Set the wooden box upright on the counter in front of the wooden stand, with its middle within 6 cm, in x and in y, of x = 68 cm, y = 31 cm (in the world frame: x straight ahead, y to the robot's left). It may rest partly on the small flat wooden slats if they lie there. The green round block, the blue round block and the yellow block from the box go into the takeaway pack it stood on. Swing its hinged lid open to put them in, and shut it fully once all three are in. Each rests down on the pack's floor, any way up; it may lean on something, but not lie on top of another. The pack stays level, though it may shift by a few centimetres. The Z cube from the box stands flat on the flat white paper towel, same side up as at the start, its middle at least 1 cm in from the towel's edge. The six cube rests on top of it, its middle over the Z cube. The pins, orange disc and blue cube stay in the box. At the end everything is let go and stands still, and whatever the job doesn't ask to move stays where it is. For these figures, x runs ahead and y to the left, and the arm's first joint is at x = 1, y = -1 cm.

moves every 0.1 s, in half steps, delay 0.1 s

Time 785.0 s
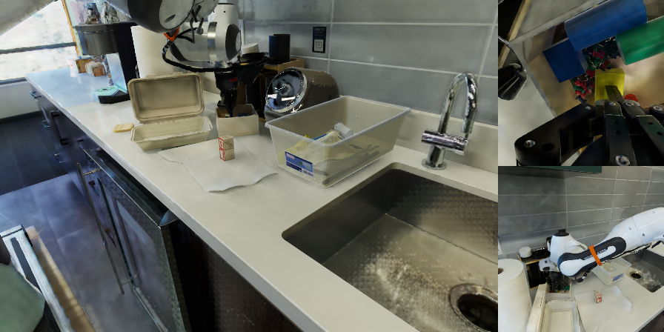C528 R480587502497599515470514406000e458485381

R506512473489504504500
R503512478491504505500
R503512482493504505500
R500512486495504503500
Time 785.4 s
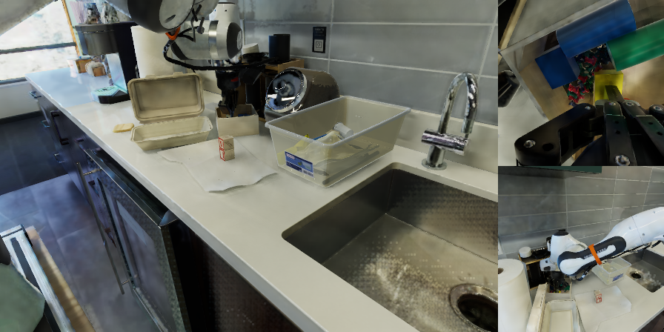C528 R481587500497599512470510405000e458485381

R500510488495504503500
R500510488497504504500
R500510490497504504500
R499510492
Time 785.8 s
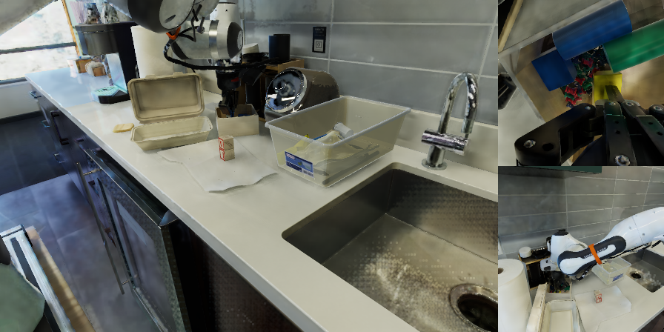C528 R481587499497599511469509405000e458485381

R499510492
R499510494
R499510494
R499508494
R499508494
R499508496
R499508496
R499508496
R499508496
R499508496
R499508496
R500510490496502501500
R500512484496504501500
R501514478491508503500
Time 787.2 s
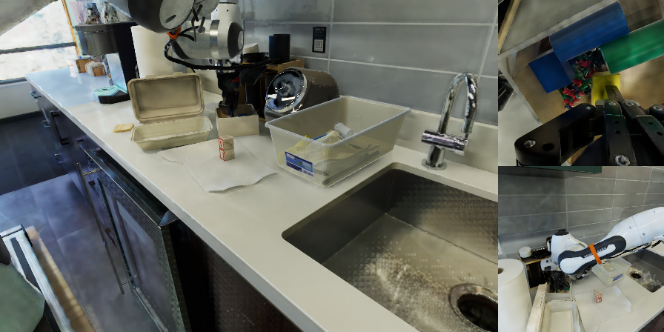C528 R481587499496599510469508405000e458485381

R500514474491510505500
R501516470489512504500
R498516471489512504500
R498514473490510502500
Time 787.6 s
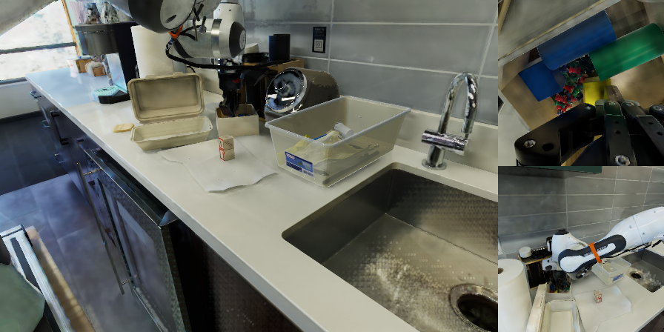C528 R482588496495600507466505406000e458486381

R496514475491510503500
R496512483494508501500
R496510487496506499500
R494498497
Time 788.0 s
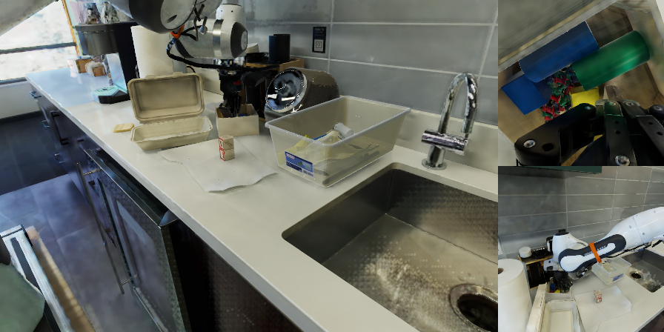C528 R482590492493600502462500408000e458486381

R491478505
R491462507500500500514
R491446509498498502510
R490428511496496501527
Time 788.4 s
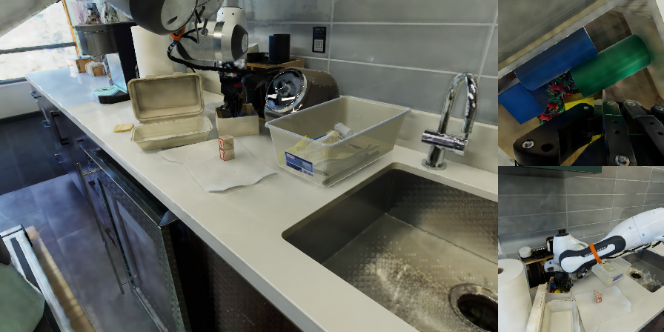C528 R483591492493600502461499408003e459486381

R490412515496494501518
R489410521498490502525
R491414521498490502515
R491434519500490502506
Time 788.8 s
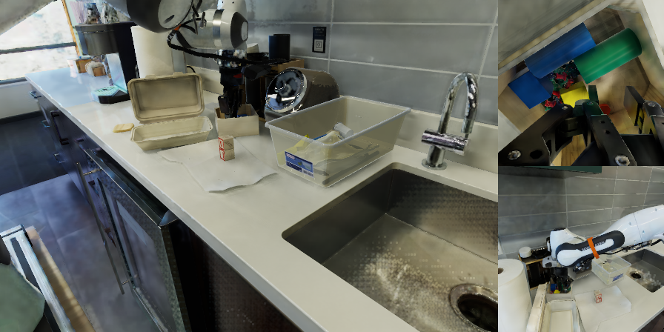C528 R482583492492600497462494408035e457486382

R491452517502494500500
R494466515504494501500
R494472511
R494474511
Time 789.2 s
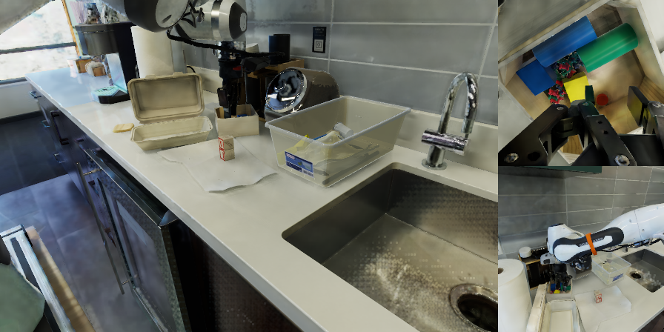C528 R482580493492600496464493407039e455485383

R494474511
R494474511
R495478507
R495486503
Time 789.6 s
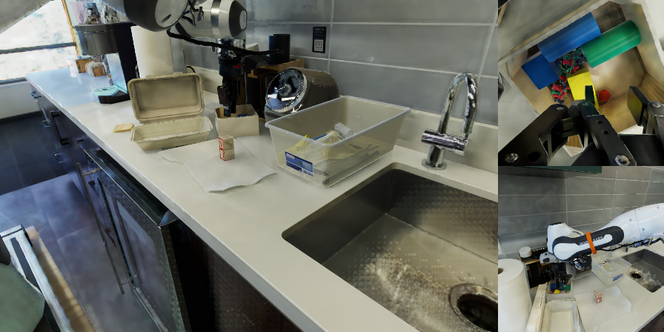C528 R482578494492600497465494406039e455485383

R498494498
hold
R501504496
R501504496
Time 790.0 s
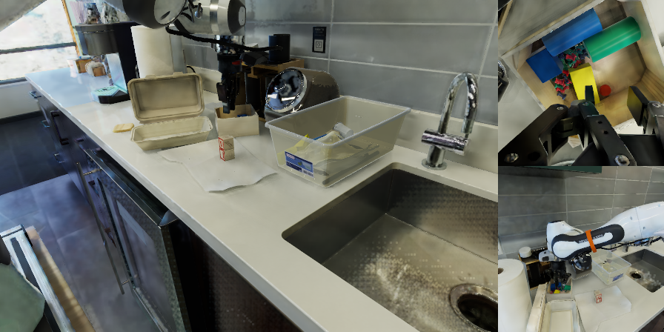C528 R481576494492600498466495406039e455484383

R501504496
R501504496
R500504498
R502502498
R502502498
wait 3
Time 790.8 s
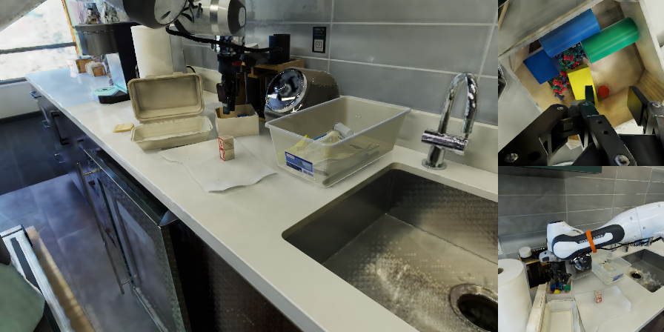C528 R481576494492600497466495406039e455484383

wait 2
R495504509517488496500
R489508517533476493500
R485514516546466493500
R481516507550460491500
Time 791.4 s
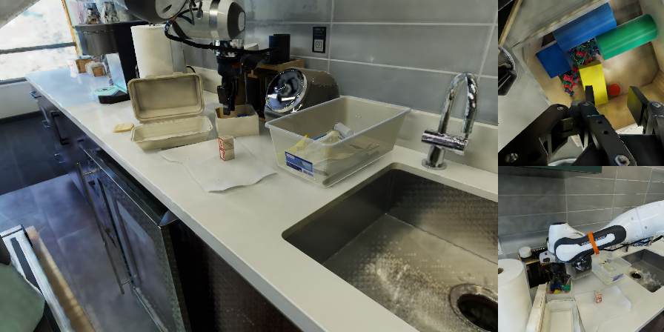C528 R481577497493600504470502405039e456482381

R482518499542466492500
R480520497531472495500
R480518501517482496500
R480516509511488496500
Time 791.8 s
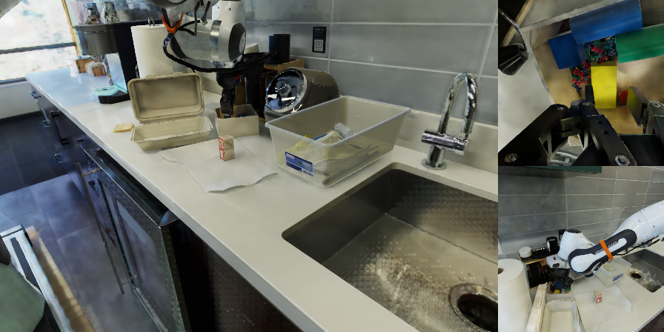C528 R480583498492596526485524404039e463477373

R483514516507492495500
R488518523505494495500
R492524523505496497500
R496530528505498497500
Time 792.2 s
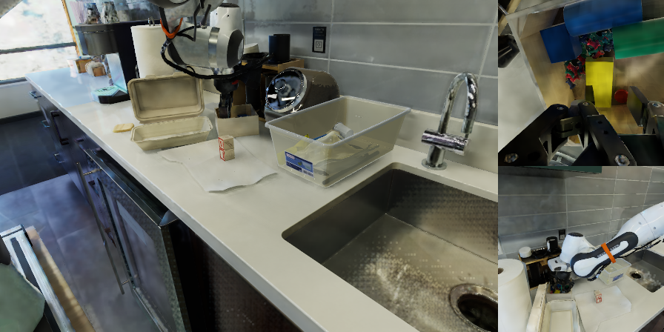C528 R478585498491596527488526404039e464478373

R499532530505498495500
R501532531505498495500
R500528528503498494500
R500524524
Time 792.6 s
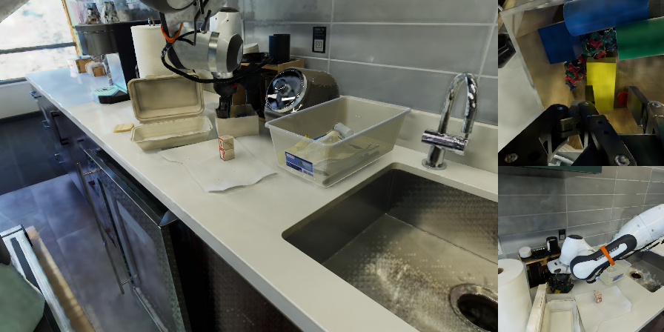C528 R477587498491596528488527404039e464479373

R501520522
R501518520
R499518520
R499516520
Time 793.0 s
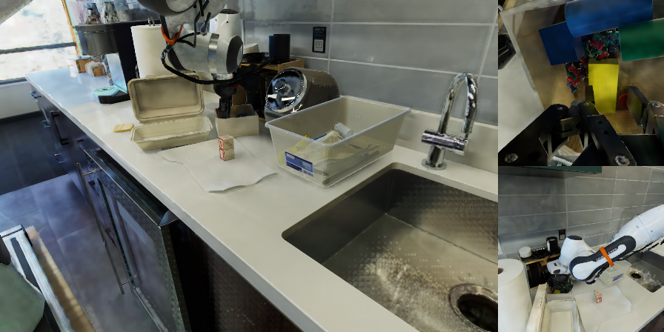C528 R477588499491596528489527404039e464480374

R499516518
R502514512
R503512509
R503510507
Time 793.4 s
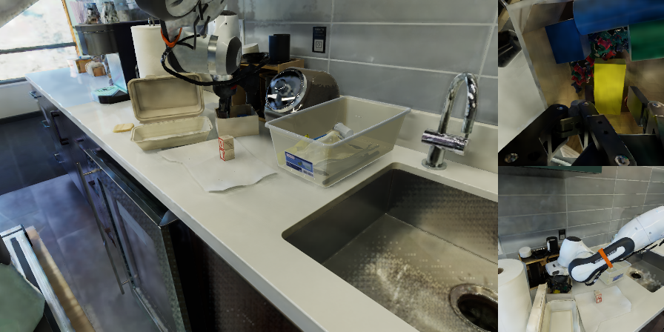C528 R477589501492596528491527404039e463481375

R503510507
R501510506
R501510504
R501510504
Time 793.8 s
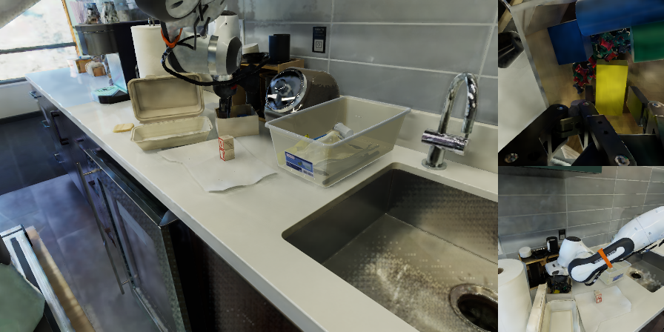C528 R477589501493596528491528404039e463482375

R500510502
R500510502
R500510502
R500510502
R500510502
R500510502
R500510502496502501500
R498510502492500501500
R498508500488500502500
R496508499486500502500
R496508499490500502500
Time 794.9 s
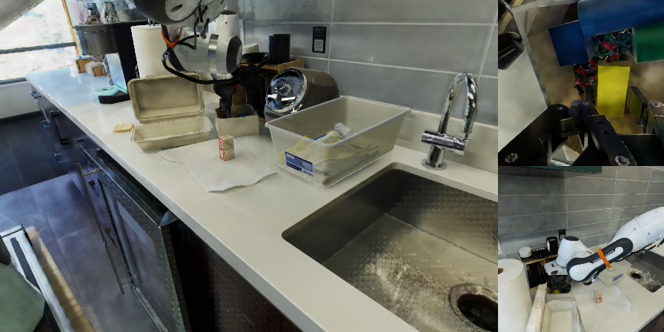C528 R477589501493596526491525404039e462483376

R496506499491500503500
R496506499
R496506497
R496506497497500504462
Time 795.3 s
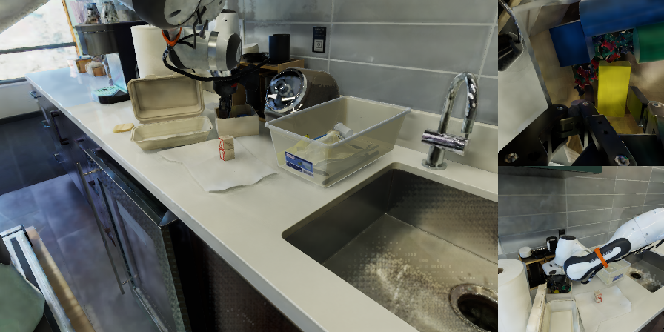C528 R477589501493597523491522403039e461484378

R496506497497500504462
R496506497497500504464
R496504497497500504473
R496504497497500504473
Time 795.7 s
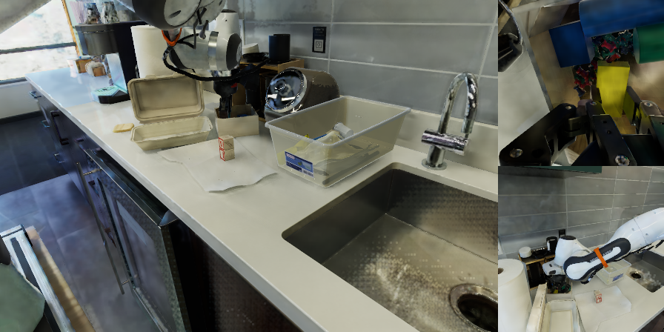C528 R478589501493597522491522403028e461484378

R496504497497500504473
R496504497
R496504497
R496504497
R496504497
R496504497
R496504497
R496504497
R496504497
R496504497
R496504497
R496504497
R499486494
R504466488
R507442481
R510418473
R508390463
R501372452497500504490
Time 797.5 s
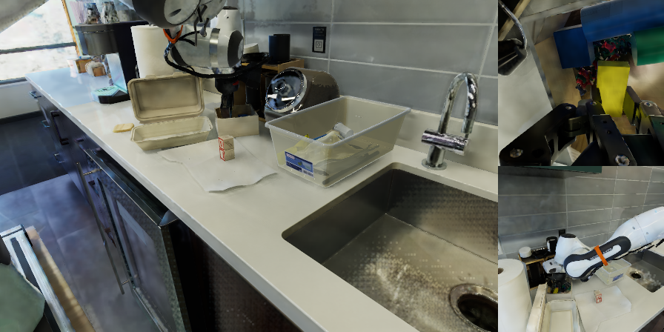C528 R479588501493597522490522403027e462483377

R474366433495518507490
R450370417490536511490
R416392404487562516490
R391412394483580520490
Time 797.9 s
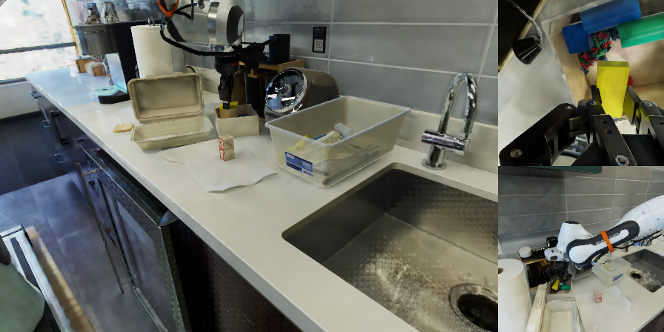C528 R478571498492597524478522405027e461471372

R377438394485592522490
R374460398488598523490
R375486402492602523490
R381504407495602521490
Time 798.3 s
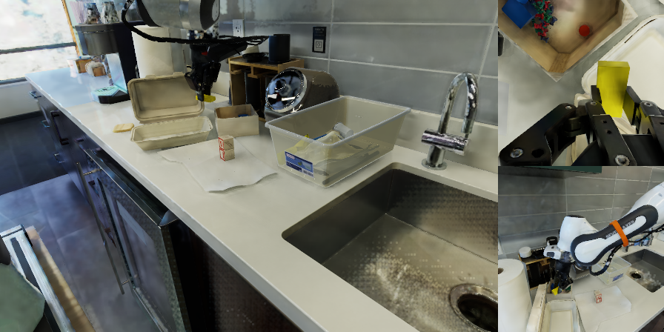C528 R461563491488597523438511423027e455457366

R391532419497596518490
R399552430500590516490
R429562447500568510490
R455564461501546506490
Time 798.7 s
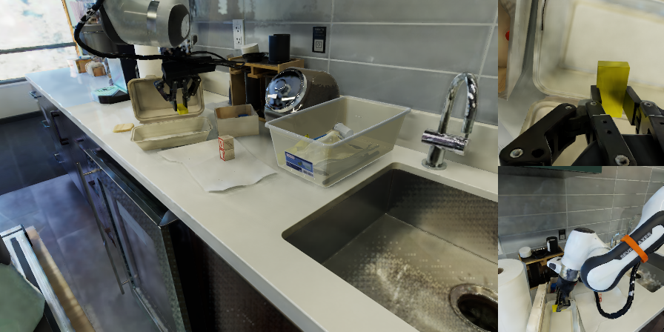C528 R443570485489595528409502458027e447450366

R482556473500528502490
R498548484500518502490
R503546492500510500490
R503546496500506500490
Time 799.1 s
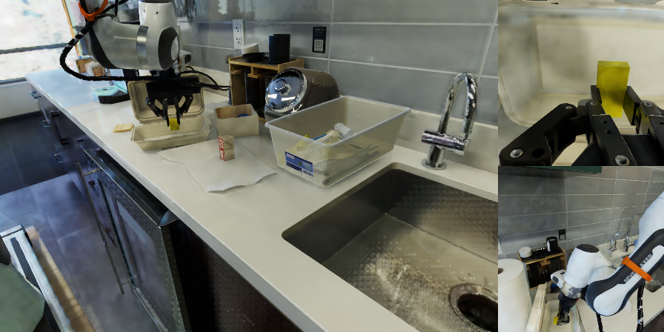C528 R438580482491595529404500471027e443452370

R502538500
R499530504
R500514502
hold
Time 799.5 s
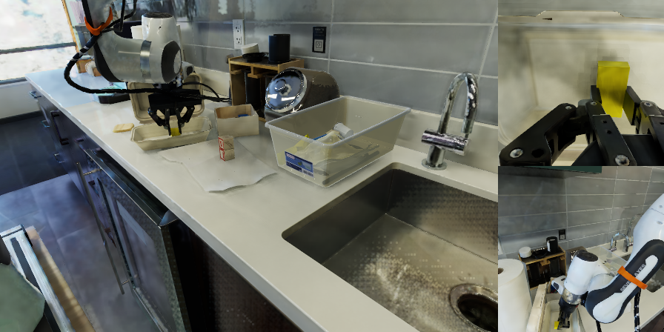C528 R438587482491595529404499471027e444455373

R502492498
R505488497
R505488495
R503490494
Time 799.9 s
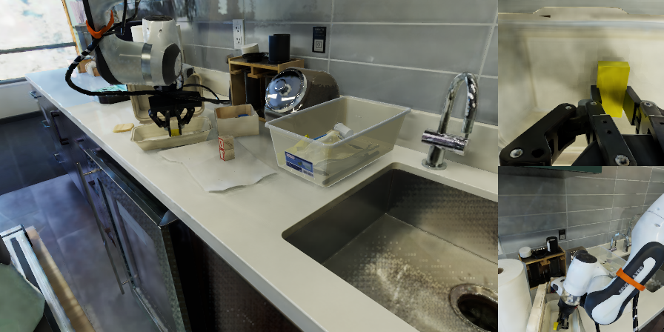C528 R438588483491595529404499472027e444457374

R503490492
R503492492
R503492490
R502494490
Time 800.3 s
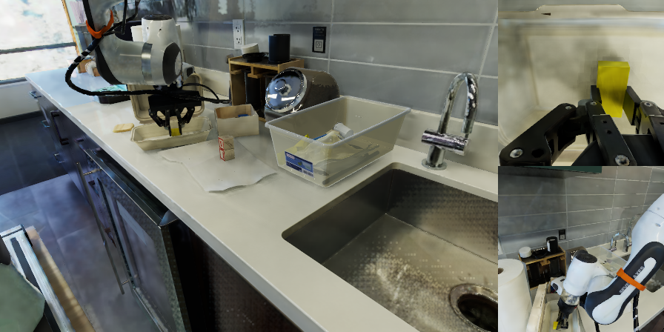C528 R438588483491595529404499473027e444457374

R500496490
R500498490
R499500492
R499500496
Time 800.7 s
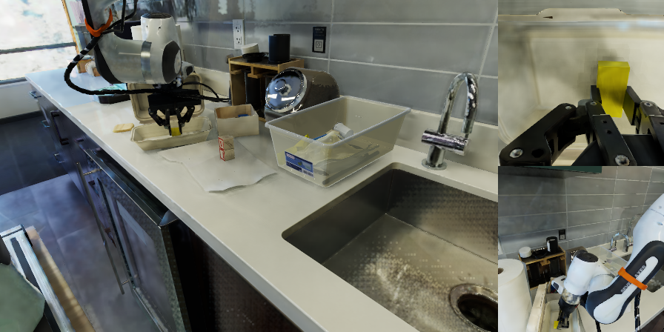C528 R439587483492595529404500473027e443456374

hold
hold
hold
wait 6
R498500502502500500514
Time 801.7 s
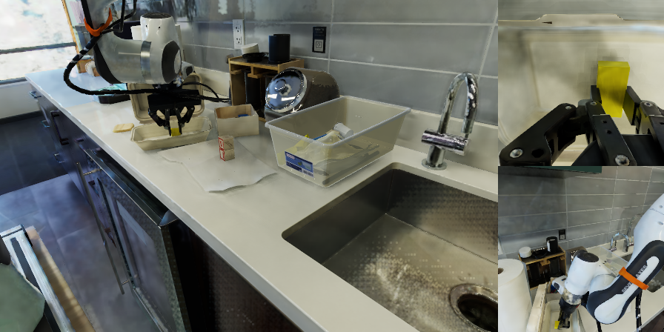C528 R439587482492595529404500473027e443455373

R500500502502500500513
R500502502500500500513
R500502500500500500506
R501478494
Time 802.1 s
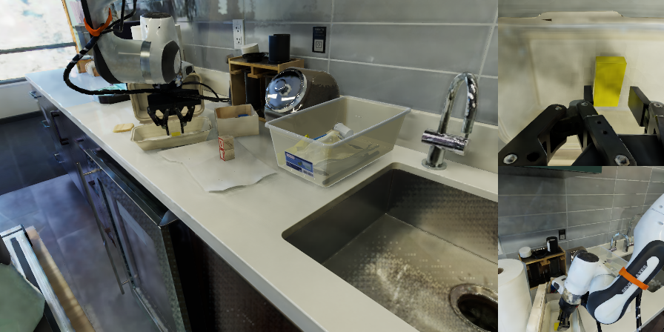C528 R439587482492595530404500473041e443455373

R502454490
R504428484
R508412477496502499500
R527402470489504494500
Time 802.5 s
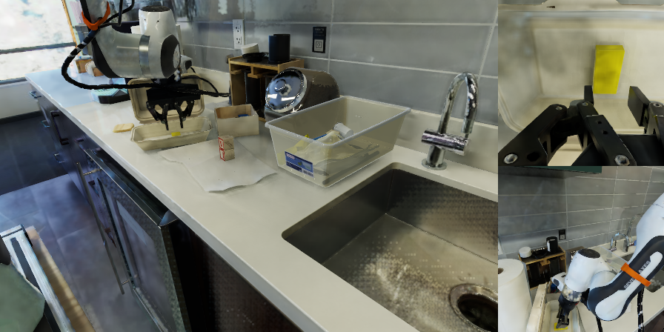C528 R439581483491595532404500473040e443452371

R543400470481506491500
R578410480472508486500
R604422492466512483500
R628446509463514480500
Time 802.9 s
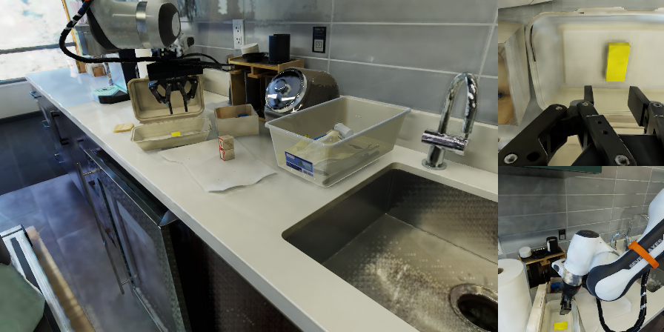C528 R447568480498597524403504476040e440446365

R642468524461516478500
R646492537459514476500
R644512550459514478500
R631530556464512482500
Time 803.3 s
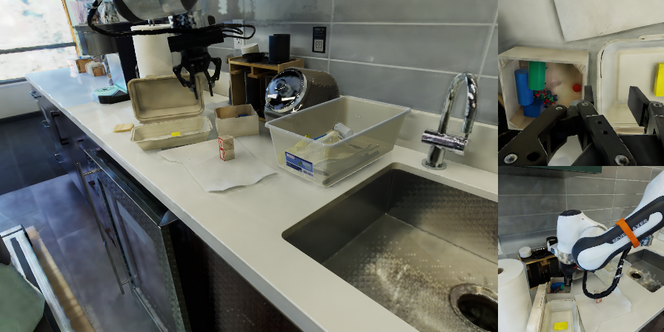C528 R465559479510599507402511481040e439446366

R620538561470510487500
R595540555477506490500
R576536548483502493500
R545528537488498498500
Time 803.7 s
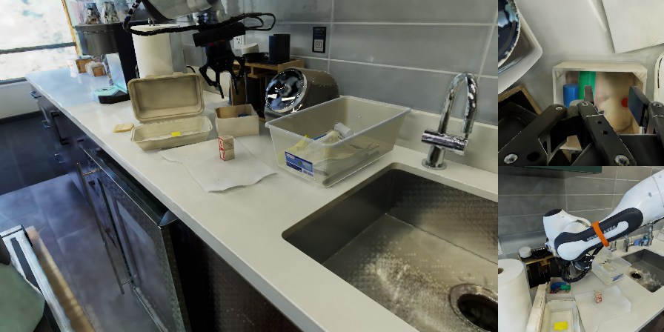C528 R485561484519598490403518486040e442461379

R522518528492496499500
R509512520494494501500
R502508514494494501500
R500506510494494501500
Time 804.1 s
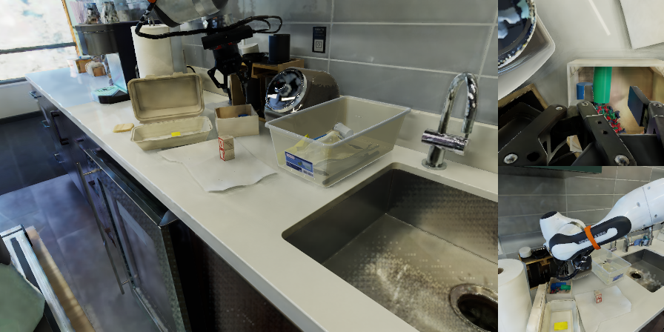C528 R489563487520597488403518487040e443469383

R501508508494494501500
R501508508496494499500
R503504509
R503500507
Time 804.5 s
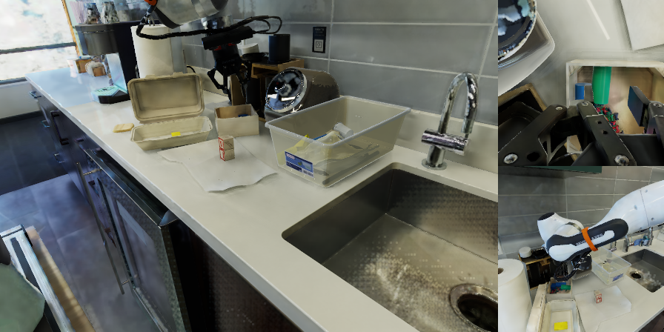C528 R489564487520597486403518484040e443471384

R504496503
R502494500
R500496498
hold
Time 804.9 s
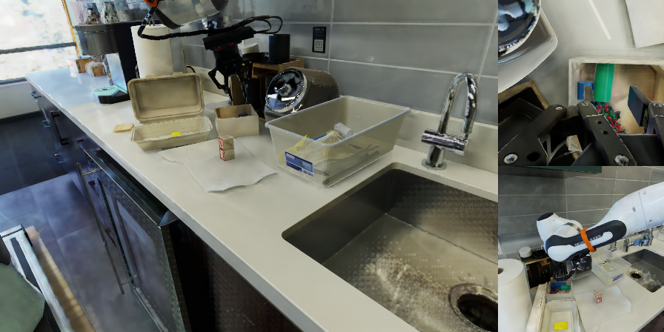C528 R490564488521597486403518483040e443472385

R496500497
R496500497
R496500497
R496500497
R496500497
R496500497
R496500497
R496500497
R501522496
R503542494
R507560495
R512572500504502501500
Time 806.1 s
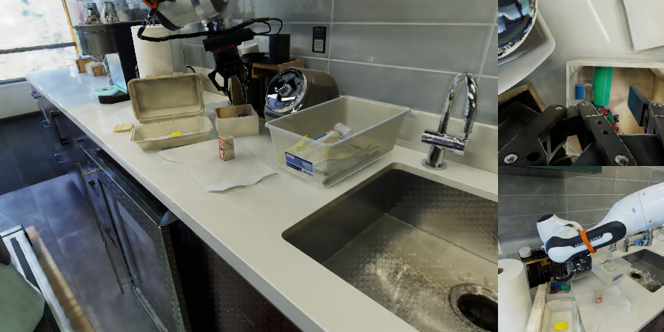C528 R489567487520597485403518483040e443473385

R516574504
R515570506506504501500
R513562506506504499500
R511556508506504499500
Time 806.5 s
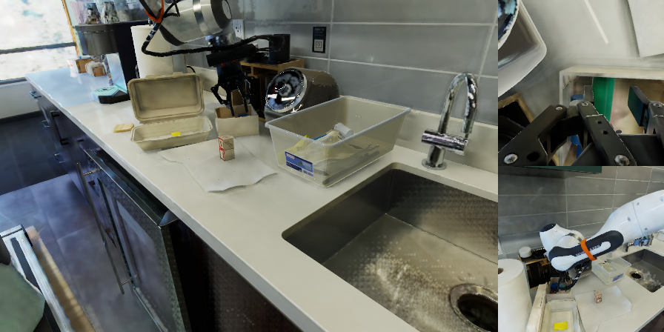C528 R491577486519597484403517482040e444476386

R511552510506504499500
R511550510506504499500
R511544510507504497500
R510538512507504497500
